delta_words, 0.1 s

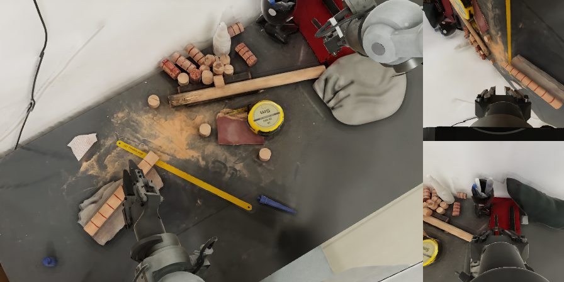R 240 1034 482, -15 91 39, 80 -12 58, 12. L -154 990 191, -34 43 84, -44 71 -55, 29. Camera 1098, 0 97 24, 100 0 0

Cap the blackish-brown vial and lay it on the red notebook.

R right 1 down 20 away 10 cw 1 close 12 L left 17 down 7 near 17 tipnear 3 ccw 3 tipleft 3 open 1
